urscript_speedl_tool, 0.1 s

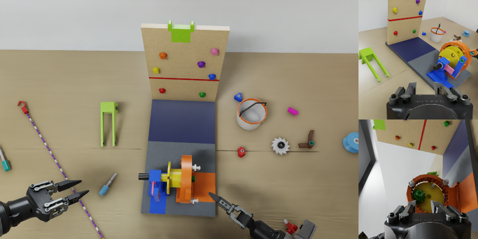R 86 788 169, -78 5 62, 16 98 12, 31. L -246 744 181, 68 56 48, 67 -20 -72, 36. Camera 913, 0 90 45, 100 0 0

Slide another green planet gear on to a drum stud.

speedl(in_tool([-0.008, 0.045, -0.120, -0.26, -0.72, -0.95]), a=5) # right
rq_move(176) # right
speedl(in_tool([0.000, 0.000, 0.000, 0.00, 0.00, 0.00]), a=5) # left
rq_move(166) # left
